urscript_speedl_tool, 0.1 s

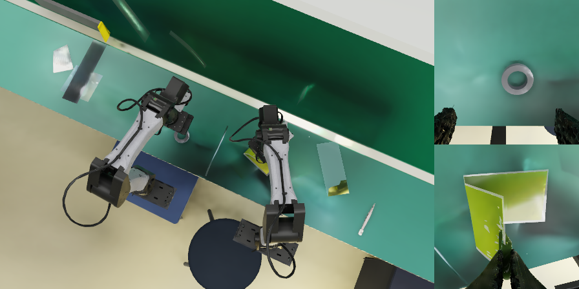R 151 1291 228, 0 100 -3, 68 -2 -73, 8. L -142 1273 334, 6 99 10, 91 -2 -41, 83. Camera 1403, 0 98 20, 100 0 0

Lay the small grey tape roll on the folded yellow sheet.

speedl(in_tool([0.000, 0.080, 0.039, 0.29, 0.00, 0.01]), a=5) # right
rq_move(255) # right
speedl(in_tool([-0.021, 0.025, 0.078, 0.00, -0.19, -0.02]), a=5) # left
rq_move(32) # left
